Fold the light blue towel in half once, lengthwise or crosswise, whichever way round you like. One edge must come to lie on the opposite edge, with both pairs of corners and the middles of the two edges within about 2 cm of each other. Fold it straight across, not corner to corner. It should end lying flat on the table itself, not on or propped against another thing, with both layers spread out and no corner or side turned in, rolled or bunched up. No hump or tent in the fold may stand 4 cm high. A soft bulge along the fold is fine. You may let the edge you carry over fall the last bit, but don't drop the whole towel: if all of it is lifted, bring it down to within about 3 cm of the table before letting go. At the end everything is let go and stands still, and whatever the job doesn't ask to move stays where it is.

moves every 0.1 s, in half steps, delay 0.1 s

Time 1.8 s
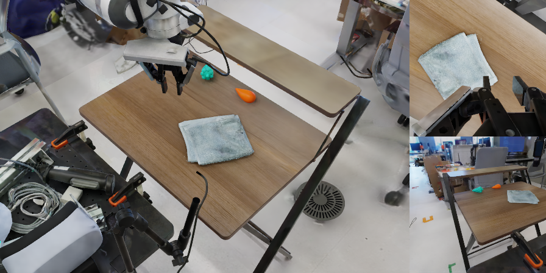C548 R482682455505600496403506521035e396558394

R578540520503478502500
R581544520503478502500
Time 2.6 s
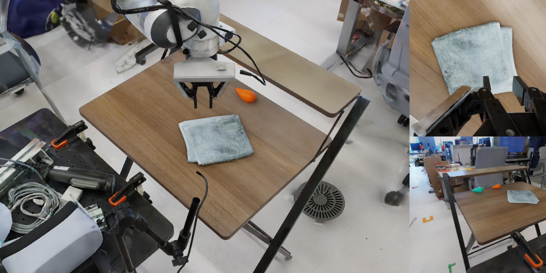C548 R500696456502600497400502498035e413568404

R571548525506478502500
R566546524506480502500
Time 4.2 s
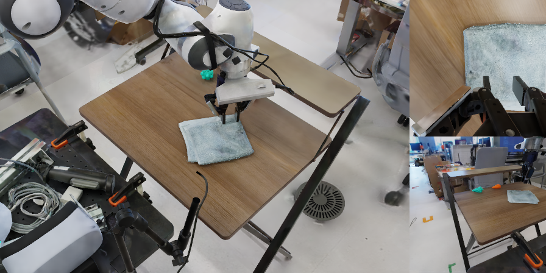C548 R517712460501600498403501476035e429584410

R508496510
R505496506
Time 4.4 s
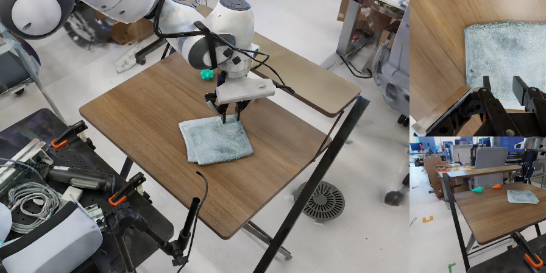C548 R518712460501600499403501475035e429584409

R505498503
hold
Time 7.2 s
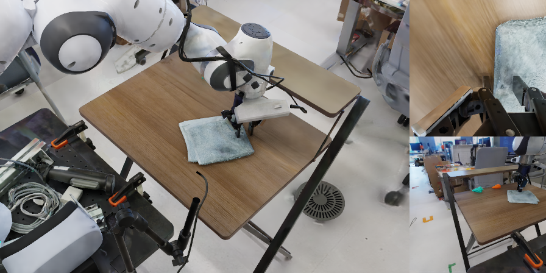C548 R528731464499600500403499476035e440603414

R506514499499498497464
R506514499498498499467
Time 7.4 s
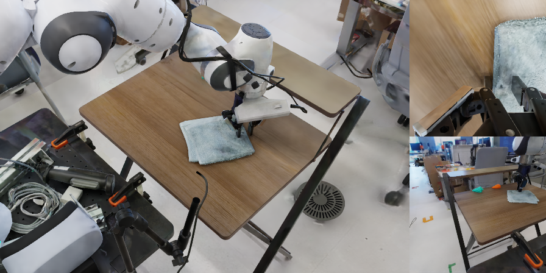C548 R529730464499600501403499476028e440604414

R502518497498498499477
R498518496498498499487
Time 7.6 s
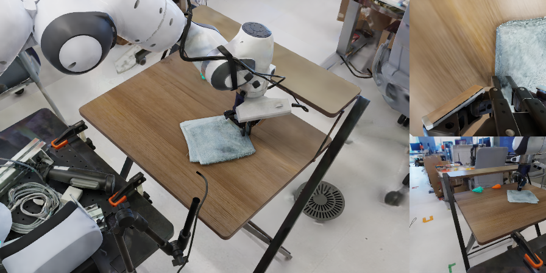C548 R530730464500600501403500475011e440604414

R495516497498500499491
R495516497498500499491
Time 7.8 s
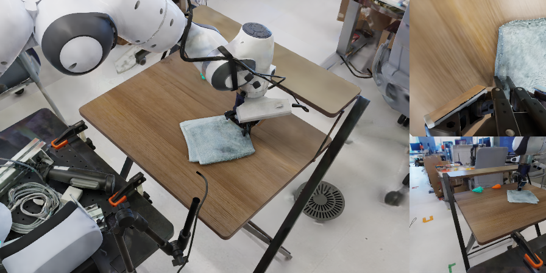C548 R530730464500600501403500475009e440604414

R495516497498500499491
R495516497
R495516497
R495516497
R495516497
R495516497
R495516497
R495516497
R495516497
R495516497
R495516497
R495516497
R495516497
R495516497
R495516497
R495516497
R495516497
R495516497
R491470496498498496491
R487422498499498494491
R472386495500500490491
R458356490500500486491
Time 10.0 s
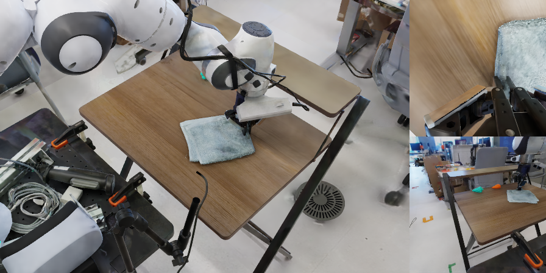C548 R530728465500600501403501475009e440603413

R434344483501504481491
R412348476503508475491
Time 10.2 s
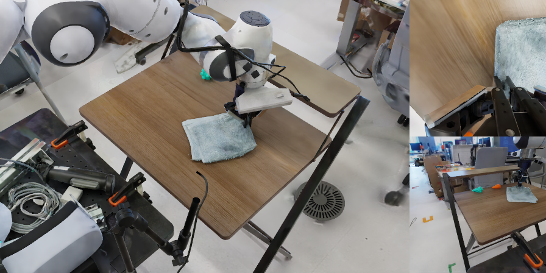C548 R529720466503600502403503475009e437597412

R418388475501508481491
R406416467500510478491
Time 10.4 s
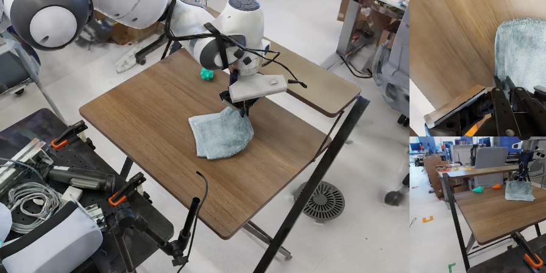C548 R526710466508600504403508476009e432588410

R402434462501512474491
R404446463501512474491
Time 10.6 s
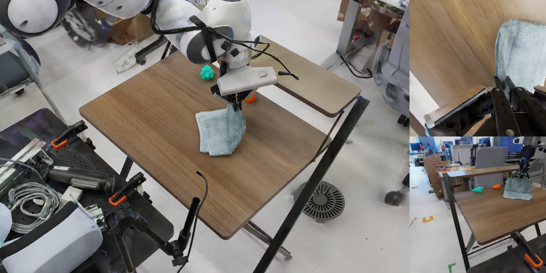C548 R521706465512599504403512477009e427581409

R392464462502512472491
R387476463503512471491
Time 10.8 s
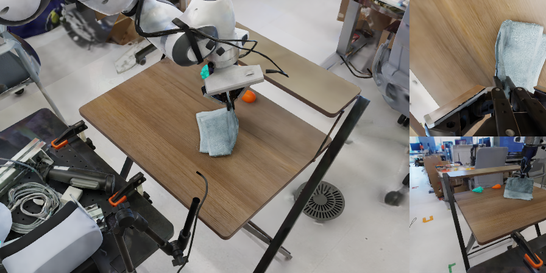C548 R516704464518598504404518479009e422576408

R391486464505510472491
R392504466507512473491
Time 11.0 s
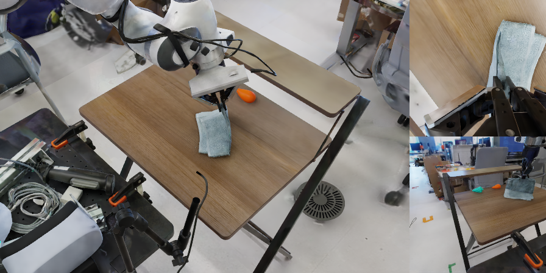C548 R511704462525597503405525481009e417573409

R397518470508512474491
R408522475509512477491
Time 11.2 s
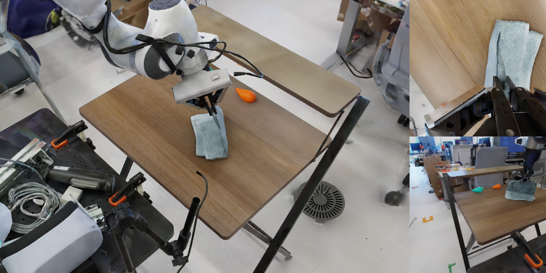C548 R505707461532595503407532482009e413571410

R409532481511510481491
R414538487511510484491
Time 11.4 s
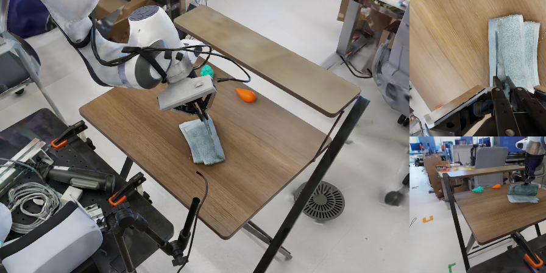C548 R499710458538593502409537484009e409570414

R424542491510508485491
R443530495508506491491
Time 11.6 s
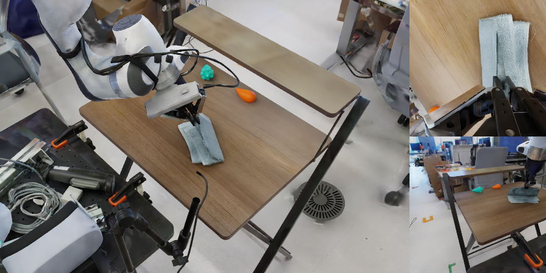C548 R493713457541591503410541486009e405572420

R452526496506504495491
R463518494507504497491
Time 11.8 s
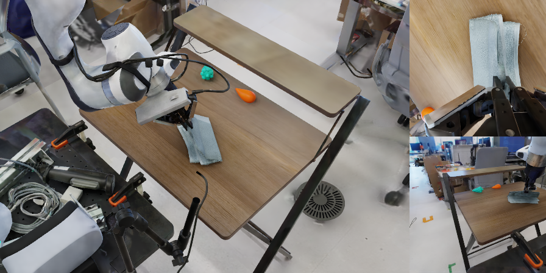C548 R489717457544590503411544487009e401574427

R465514491508504498491
R464510492508504498491
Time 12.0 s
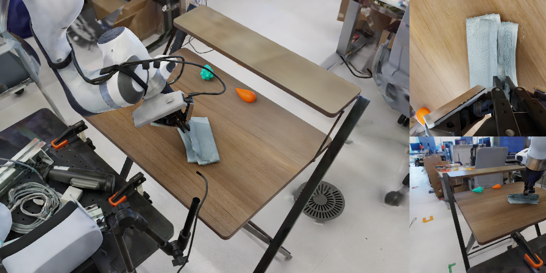C548 R488719457544590503411544486009e399577430

R464508492508506498491
R466504493508506498491
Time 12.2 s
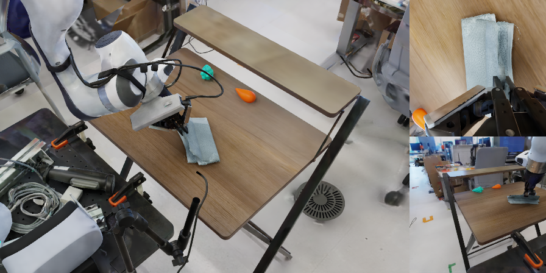C548 R486721456545589503412545486009e398578432

R469504496509506501491
R469502496509506501491
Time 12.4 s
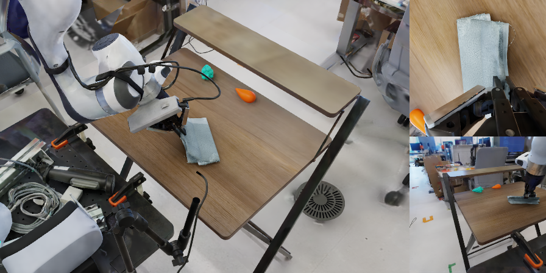C548 R485722456545589503412545485009e397579434

R472500495509506501491
R473498496510506500491
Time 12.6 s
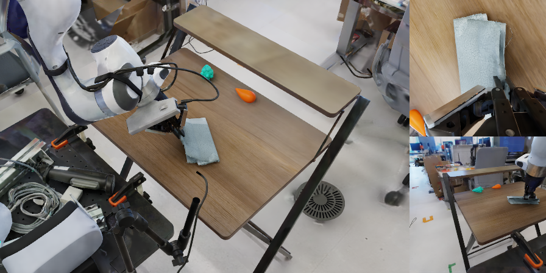C548 R484723456545589503412545485009e396580435

R475494497510506500491
R478492497509506501491
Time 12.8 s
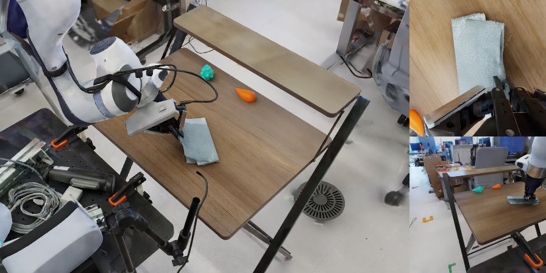C548 R483724456545589503412545485009e396581436

R480490498509506501491
R481488499509506501491
